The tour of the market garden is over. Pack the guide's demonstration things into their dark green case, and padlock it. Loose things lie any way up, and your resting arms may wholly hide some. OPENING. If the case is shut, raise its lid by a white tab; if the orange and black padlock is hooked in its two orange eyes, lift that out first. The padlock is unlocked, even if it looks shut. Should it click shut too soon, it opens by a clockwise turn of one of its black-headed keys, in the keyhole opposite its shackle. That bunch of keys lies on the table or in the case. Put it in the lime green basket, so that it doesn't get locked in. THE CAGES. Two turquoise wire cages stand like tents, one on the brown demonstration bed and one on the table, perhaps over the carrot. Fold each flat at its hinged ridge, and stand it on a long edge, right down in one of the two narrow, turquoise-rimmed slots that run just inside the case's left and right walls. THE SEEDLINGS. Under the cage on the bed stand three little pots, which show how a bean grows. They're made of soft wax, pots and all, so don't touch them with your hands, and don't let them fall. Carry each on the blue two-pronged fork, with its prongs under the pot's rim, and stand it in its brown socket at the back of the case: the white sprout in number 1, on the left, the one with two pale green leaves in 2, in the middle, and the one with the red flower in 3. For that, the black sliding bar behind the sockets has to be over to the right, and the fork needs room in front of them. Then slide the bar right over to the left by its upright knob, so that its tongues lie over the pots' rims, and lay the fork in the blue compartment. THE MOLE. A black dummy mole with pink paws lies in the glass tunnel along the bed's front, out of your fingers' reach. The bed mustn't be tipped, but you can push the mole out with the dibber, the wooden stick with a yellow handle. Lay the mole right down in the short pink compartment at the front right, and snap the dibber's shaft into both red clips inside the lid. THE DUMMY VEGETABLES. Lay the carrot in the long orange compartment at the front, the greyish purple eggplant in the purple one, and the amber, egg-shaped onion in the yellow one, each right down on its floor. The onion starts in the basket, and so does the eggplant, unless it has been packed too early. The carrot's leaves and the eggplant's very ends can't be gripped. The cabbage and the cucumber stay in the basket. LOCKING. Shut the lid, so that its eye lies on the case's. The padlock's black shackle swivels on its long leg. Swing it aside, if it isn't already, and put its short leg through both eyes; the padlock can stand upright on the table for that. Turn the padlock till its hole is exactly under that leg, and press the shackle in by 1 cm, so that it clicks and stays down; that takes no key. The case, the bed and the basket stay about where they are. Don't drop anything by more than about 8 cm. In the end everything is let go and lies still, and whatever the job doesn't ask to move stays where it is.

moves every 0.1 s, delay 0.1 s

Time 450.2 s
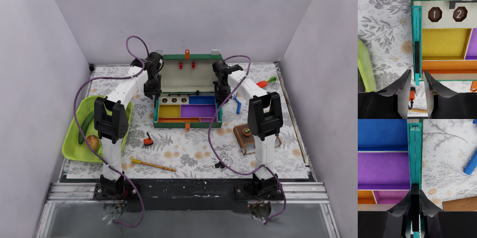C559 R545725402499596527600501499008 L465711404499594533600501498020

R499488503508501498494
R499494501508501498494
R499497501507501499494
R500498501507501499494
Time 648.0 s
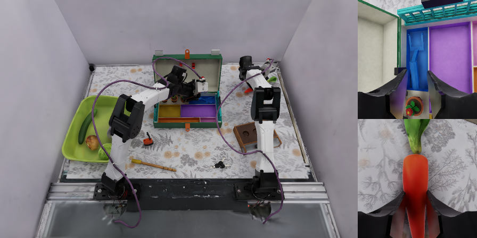C559 R607740443572562532538503408027 L521719412580556521501533406015

R500459498 L505453509497475493500
R500467497 L507451511498472491500
R500478494 L507457513498471490500
R500485494 L506469516498469490500
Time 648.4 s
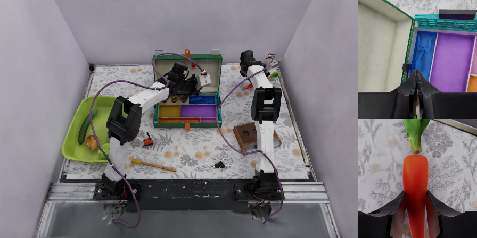C559 R607733444572561533538504408027 L521710413576555534521529407000

R500487495 L504479518497468490500
R500486497 L504484518498468490500
R500486498 L504485518498468490500
R500486499 L504486518499468489500
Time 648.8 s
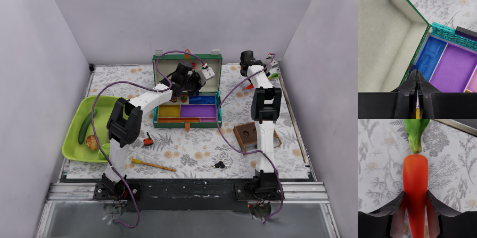C559 R607733443572562531538502408027 L522707416567553552546525415000

R500486500 L504488518499467489500
R500485501 L504488520499467489500
R500486501 L504489521499467489500
R500488502 L505491522499467489500
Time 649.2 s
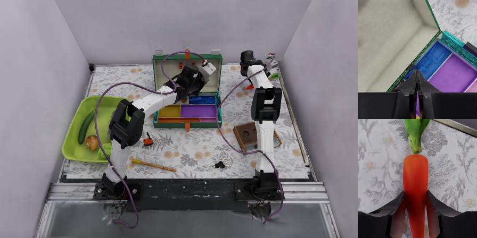C559 R607732443572562531538501408027 L523706417556552564566520427000

R500493502 L503500521497467490500
L502512518495467491500
R500504500 L501518516495467492500
R500504500 L500526515495466492500
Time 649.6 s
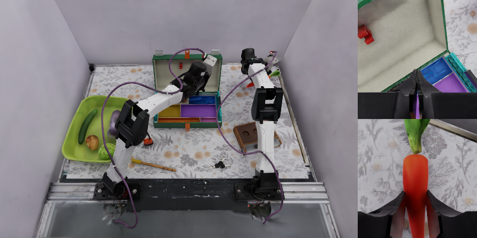C559 R607728443572561532538504408027 L525701422541547578584513448000

R500504500 L499532514495466493500
R500504500 L499540514495466493500
R500504500 L498547513495467493500
R500504500 L496539510497473495500
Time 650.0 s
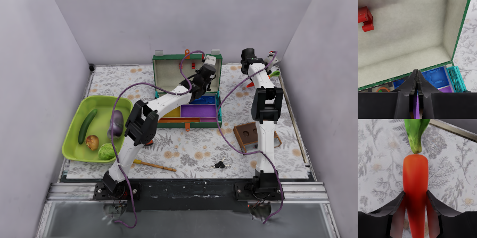C559 R607728443572561532538504408027 L527708426520549585597504475000

R500504500 L495529506498480497500
R500504500 L495518504500486498500
R500504500 L497510505501488497500
R500504500 L498518506502490498500
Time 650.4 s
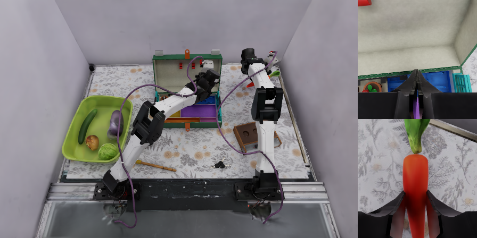C559 R607728443572561532538504408027 L525717427507552585600501491000

R500504500 L498530505501492499500
R500504500 L498532504501494500500
R500503500 L499530503501495500500
R500503500 L499525504501495501500
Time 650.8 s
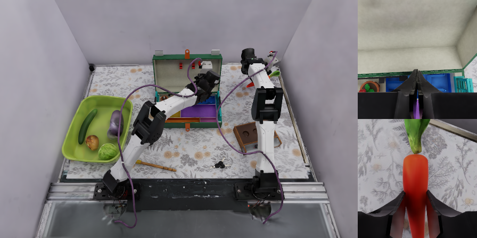C559 R607728443572561532538504408027 L525720427505552585600499495000

R500503500 L499520505502495500500
R500503500 L492518505502495500500
R500503500 L486518504502496500500
R500503500 L480516504502496501500
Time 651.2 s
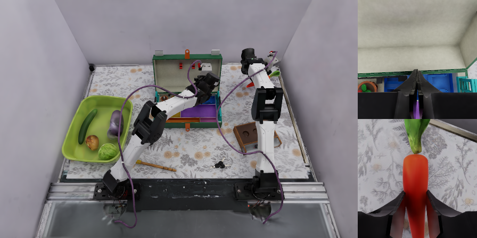C559 R607728443572561532538504408027 L524723427504553585600499495000

R500503500 L481503505503496500500
R500503500 L483485510506496497500
R500503500 L486477512506496496500
R500503500 L485477513506496497500
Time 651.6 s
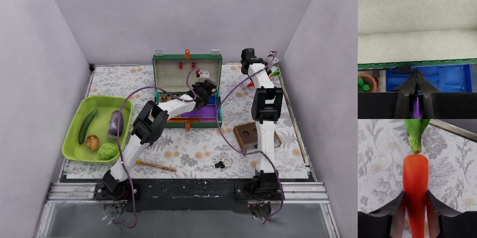C559 R607728443572561533538504408027 L521732424503555583600502495000

R500503499 L484479514506496497500
R500503499 L482482513506496498500
R500503499 L480482513505496498500
R500503499 L482482513505496499500
